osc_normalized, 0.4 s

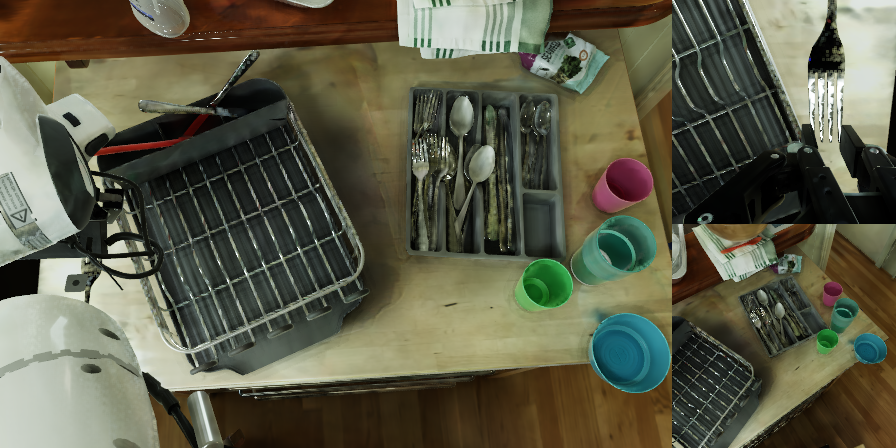R 384 349 216, -8 3 -100, -21 98 5, 21. Camera 188 -22 1022, 30 5 -95, 17 -99 0

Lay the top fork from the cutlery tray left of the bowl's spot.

[-0.072, 0.247, -0.136, -0.009, 0.000, 0.038, 1.00]
